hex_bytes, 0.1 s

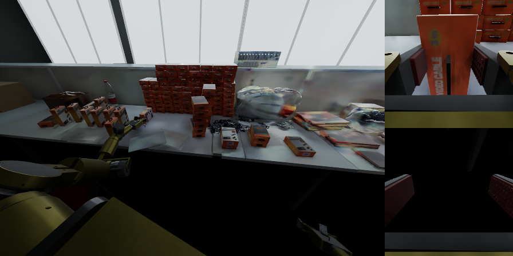R 629 810 268, 33 67 66, 90 0 -44, 83. L -452 527 989, 15 10 98, 99 0 -16, 43. Base. Head 25 33. Camera 587, 0 55 84, 100 1 0

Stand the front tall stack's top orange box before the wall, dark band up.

8008008008008008000007F88078037FF7FB8094DA800800800800800
